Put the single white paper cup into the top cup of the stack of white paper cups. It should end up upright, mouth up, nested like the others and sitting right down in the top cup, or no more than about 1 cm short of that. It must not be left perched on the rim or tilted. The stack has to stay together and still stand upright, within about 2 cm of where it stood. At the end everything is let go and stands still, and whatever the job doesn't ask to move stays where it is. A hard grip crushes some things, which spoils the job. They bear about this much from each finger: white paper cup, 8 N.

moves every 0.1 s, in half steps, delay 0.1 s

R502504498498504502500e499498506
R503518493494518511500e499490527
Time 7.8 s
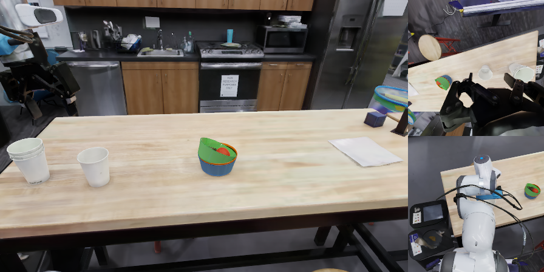C529 R424556366518598501403518519088e382477250

R506536489486538525500e500482557
R511556484479562540500e504472595
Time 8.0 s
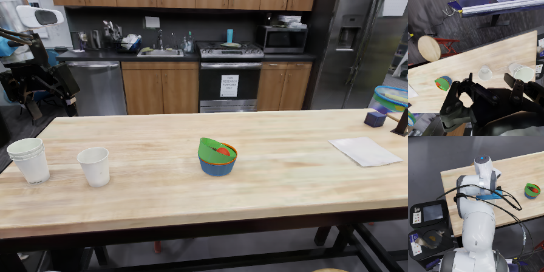C529 R424558365515599498404514524088e382476252

R516568487471582554500e515468631
R518572497465598565500e535468664
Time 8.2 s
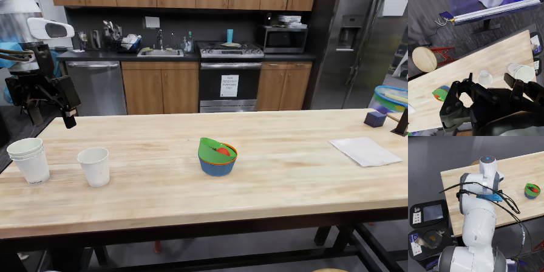C529 R424564362501600492409505540088e382474258

R517572513458610574500e561476686
R518566531456616583500e591488695
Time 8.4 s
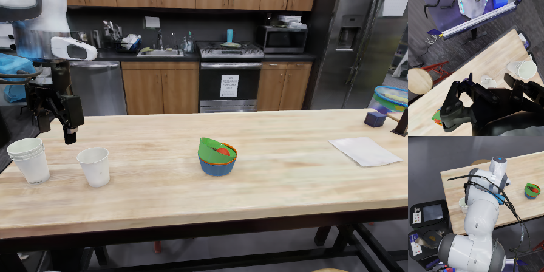C529 R424570361480597486423493563088e384472268

R525558552455618589500e621506692
R540546568457614593500e645526676
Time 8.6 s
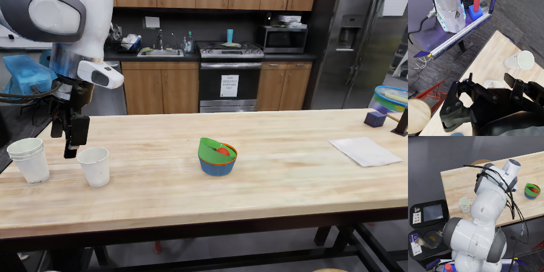C529 R424575362455588487448486584088e390472280

R559532579464610594500e658544651
R579520582469600591500e662558624
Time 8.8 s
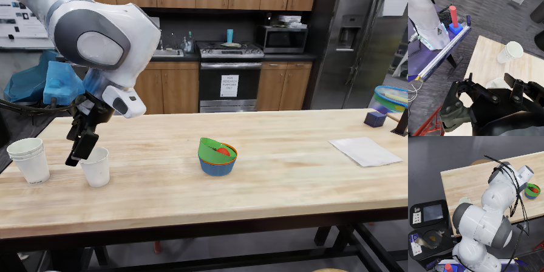C529 R427579367433574497478485596088e399473291

R593508577474588586500e658566592
R597500568483574576500e645568564
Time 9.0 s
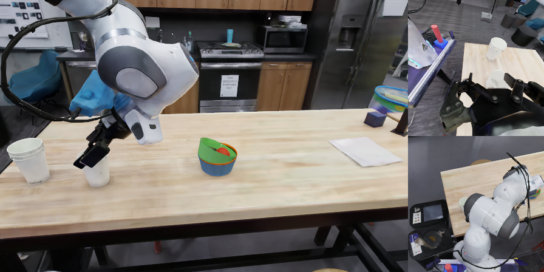C529 R433581371419558512507489599088e410477298

R587492556489556563500e619562540
R564488542492536546500e585548524
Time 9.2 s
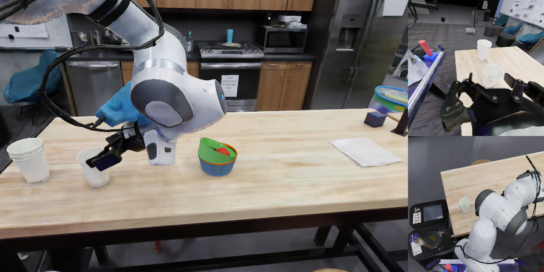C529 R440582375414544526526494596088e419481302

R538484530495518527500e551530513
R518480523497508515500
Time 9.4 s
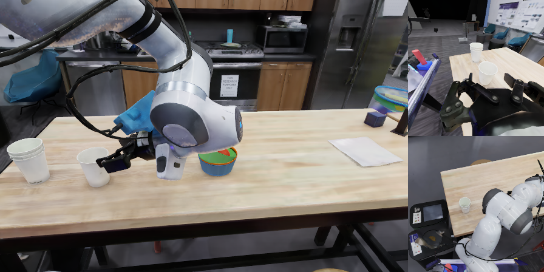C529 R443583376412537531533498594088e424484304

R507476519497502509500
R505476515497502507500
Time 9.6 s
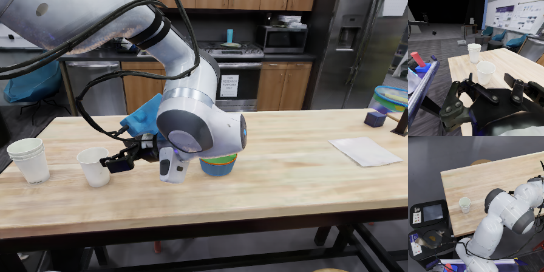C529 R444583377412536531533498594088e425485304

R506478511497502507500
R505480507497502505500
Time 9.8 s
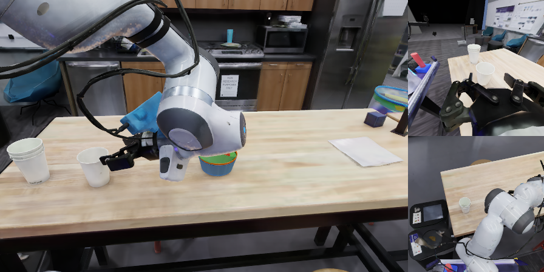C529 R444582378412536531533499594088e425485304

R507486505
R505492503
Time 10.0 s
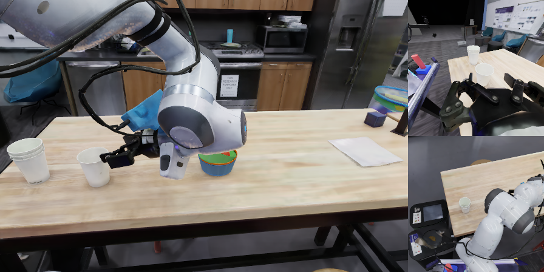C529 R444580378412535531533500594088e425485304

R502496502
hold
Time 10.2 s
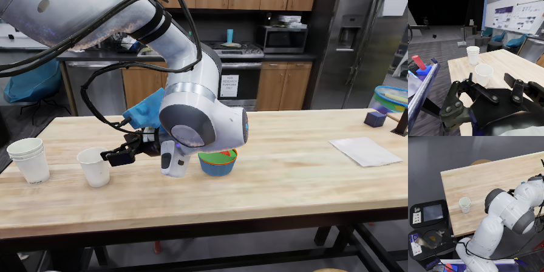C529 R444580379412535532534500594088e426485304

hold
hold
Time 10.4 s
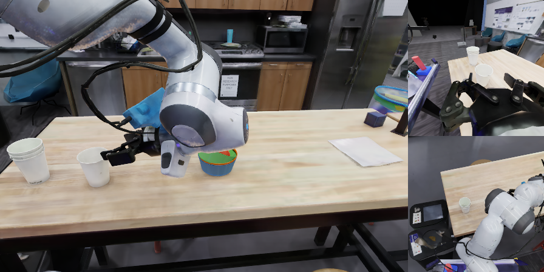C529 R444580379412534532534500594088e426485304

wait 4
R493522507502502500500
R488544512504504499500
R480572514
R474596513
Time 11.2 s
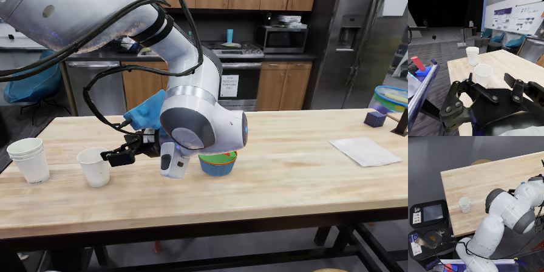C529 R444582380411533532535501594088e427486305

R475588508
R463588511503500495500
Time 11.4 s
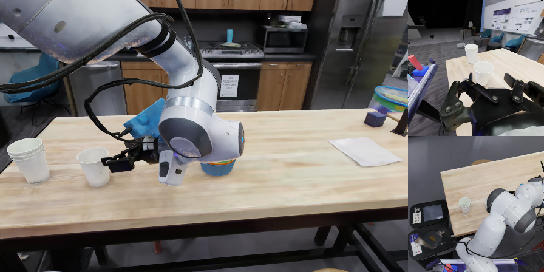C529 R442589381411532533535501594088e429488307

R456586514503500493500
R457572512505500491500
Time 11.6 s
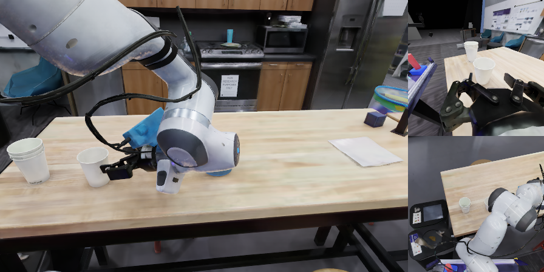C529 R440594382411531533535502594088e431490309

R443554512504500489500
R433538512504500487500
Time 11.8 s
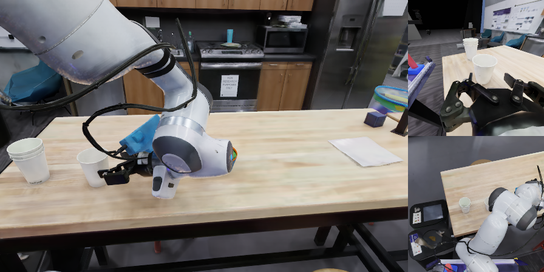C529 R436598383411531533535502594088e431491310

R431526510504502487500
R432518508502502487500
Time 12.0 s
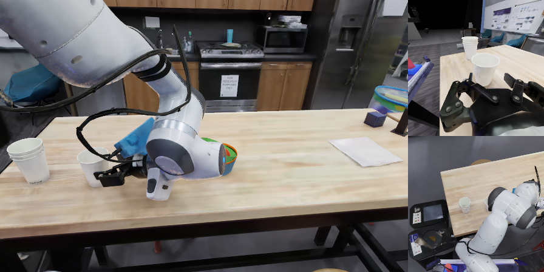C529 R432600385411531533535502594088e430491311

R443512502502502487500
R453510498504502487500
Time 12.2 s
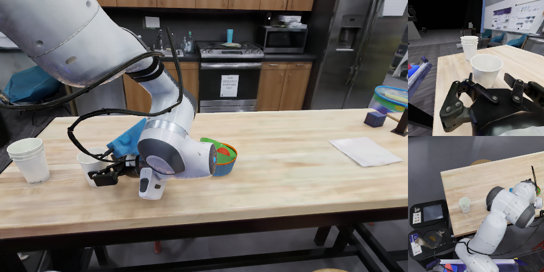C529 R428601387411531532535502594088e429490312

R466508494504502487500
R476508492504502487500
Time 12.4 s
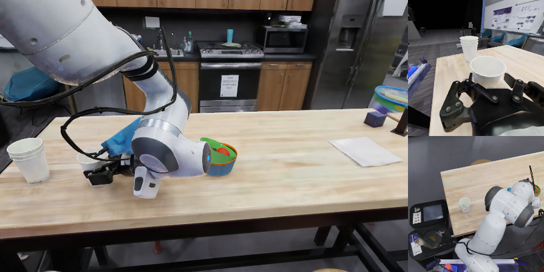C529 R425601388411531533535502594088e428490312

R484508489502500489489
R486508488502500489489
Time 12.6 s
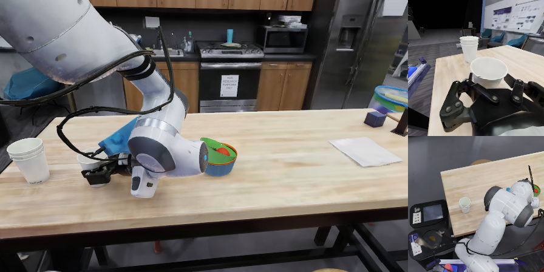C529 R424601388411531533535502594086e427489312

R485494486501500492492
R485478482499500494500
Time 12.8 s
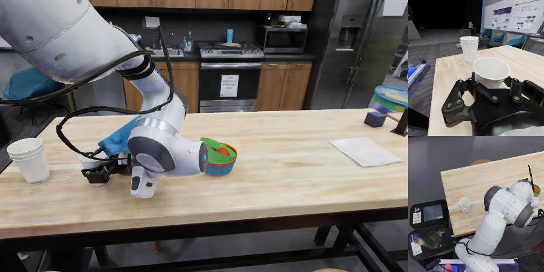C529 R424601388411531533535502594077e427489312

R487466482499500494500
R486458480
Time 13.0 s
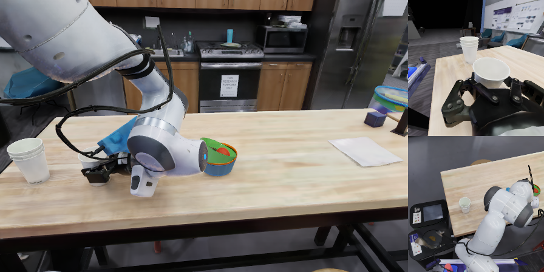C529 R424600388411532533535501594078e426489311

R488446478
R488436476
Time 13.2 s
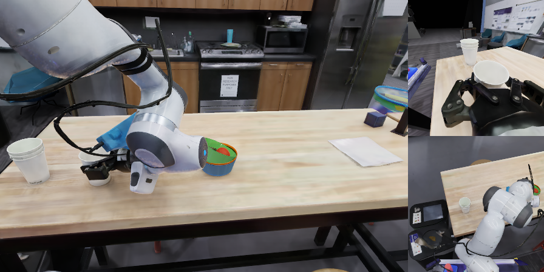C529 R424596388411532533535501594078e425487310

R482414479499498494500
R476398482499496494500
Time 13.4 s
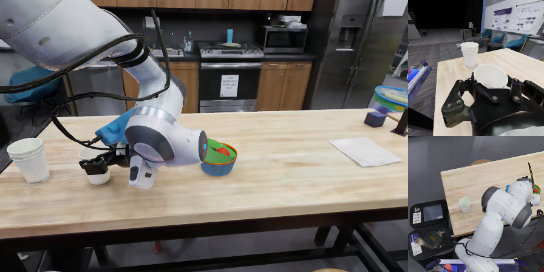C529 R424591388411531532534501594078e423485308

R466396482499498494500
R460402481497498492500
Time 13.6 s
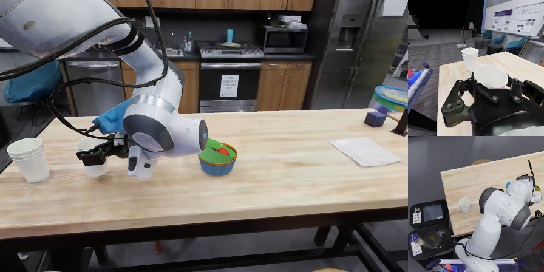C529 R423583389410531532533500594078e419483306

R462436480497500494500
R468466479497500494500
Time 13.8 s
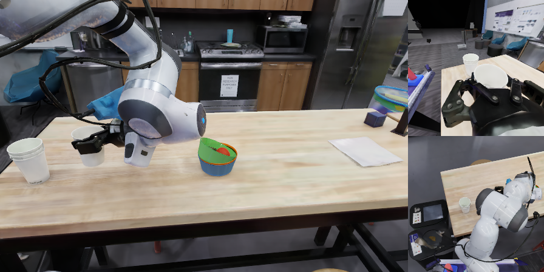C529 R422576388411532531533500595078e415480303

R476492480
R481504483
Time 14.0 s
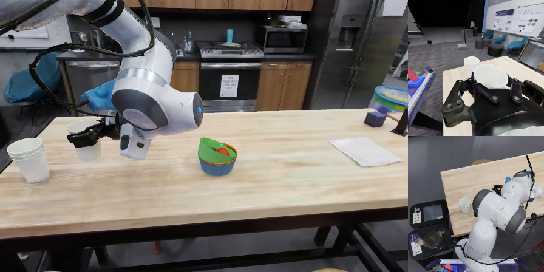C529 R421574388411533531533500595078e413479302

R485506484
R485504486
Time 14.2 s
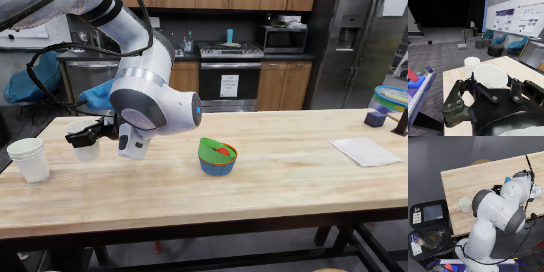C529 R420575387411533531533500595078e413479302

R490502490
R493500493
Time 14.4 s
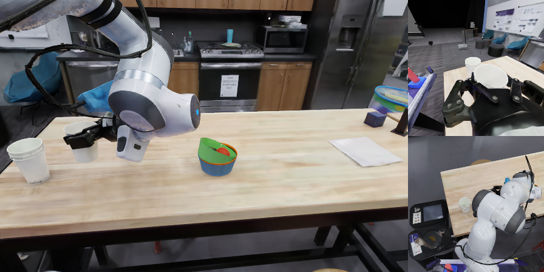C529 R419575387410533530532501595078e413478301

R497500496
hold
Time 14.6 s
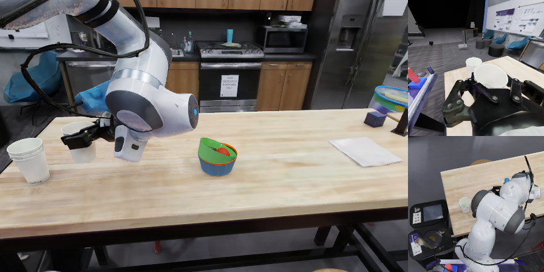C529 R418575386411533530532501595078e412478301

R504504501
R504506501
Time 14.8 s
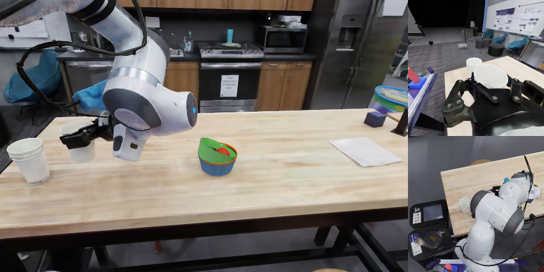C529 R418574386411534531533500594078e411478300

R502506502
R502506502
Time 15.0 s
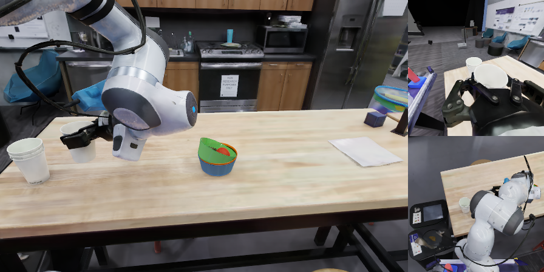C529 R419575386411534531533500594078e411477300

R502504502
hold
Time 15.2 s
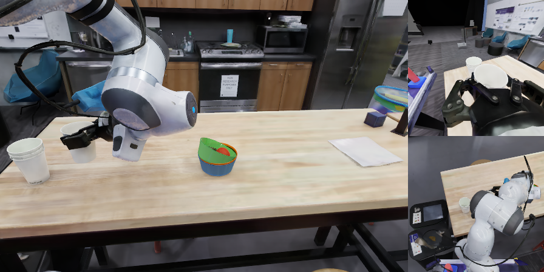C529 R418575386411535531533500594078e411477300

hold
R486486502
R472470503502498502500
R442442504504494501500
R417418502504494501500
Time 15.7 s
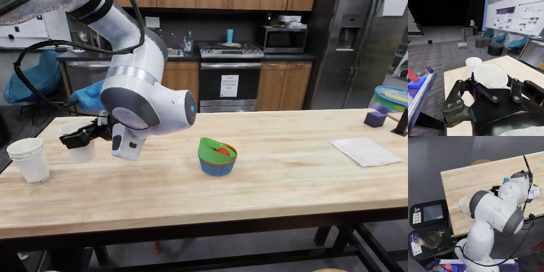C529 R417574387411534530532499595078e409477299

R398414500504492501500
R393422494502492502500
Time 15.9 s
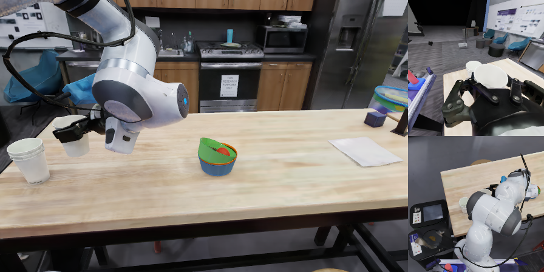C529 R410568388411534529530497595078e405475297

R393434490503492504500
R423454489501496504500
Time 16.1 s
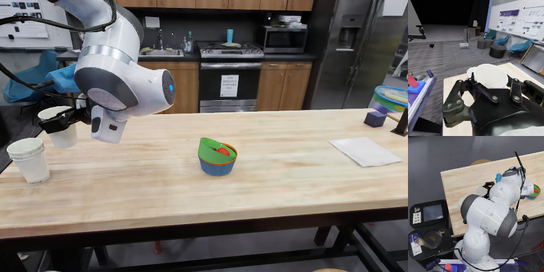C529 R403564388410535527527496596078e400474294

R423470489
R420480494
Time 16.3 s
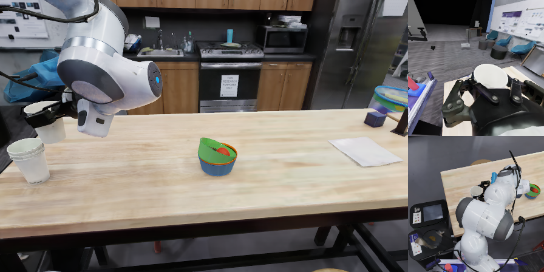C529 R397561388410534526526495596078e396473292

R420486496499500504500
R417492500
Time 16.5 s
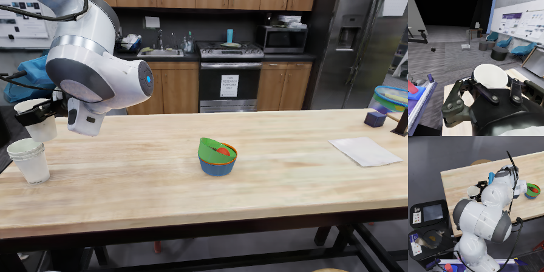C529 R391560387409532525525495597078e394472290

R419494502498502498500
R432504504500504498500
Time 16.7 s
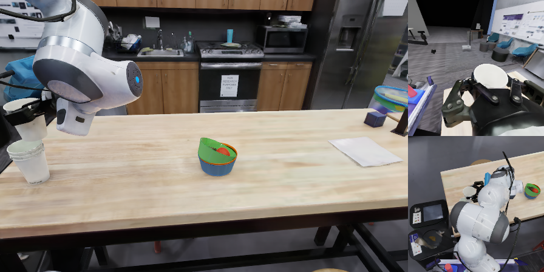C529 R385560388409532525525495597078e391472289

R445514501502504498500
R466526502
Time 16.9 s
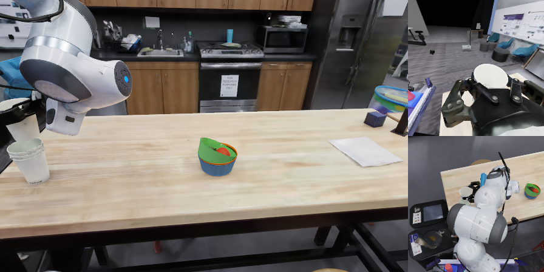C529 R381561388409533525525495597078e389472288

R483538505500502502500
R493542505
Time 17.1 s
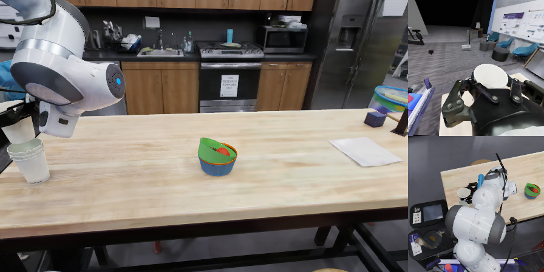C529 R379564388409533526526496597078e389472288

R497546507
R497554509
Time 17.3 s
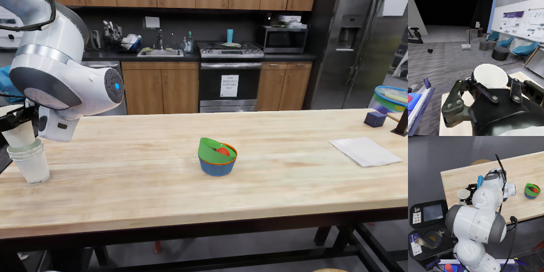C529 R379567387409533526526496597078e390472289

R498558511
R498548511
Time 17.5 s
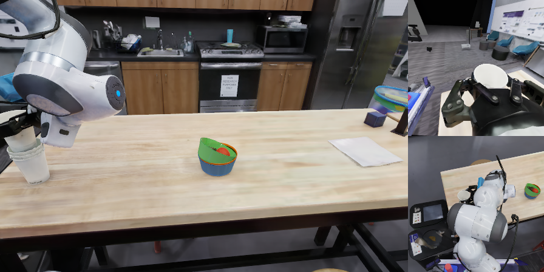C529 R379571387409533526526496596078e391472291

R497542509
R497534509
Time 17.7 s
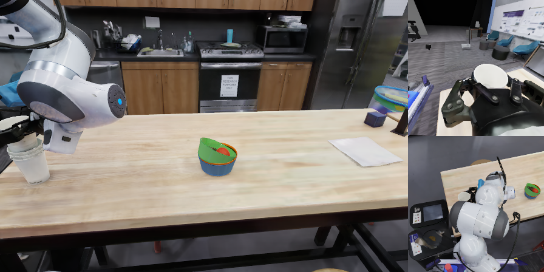C529 R379574387409533526526496596078e393473293

R497530509
R495526509
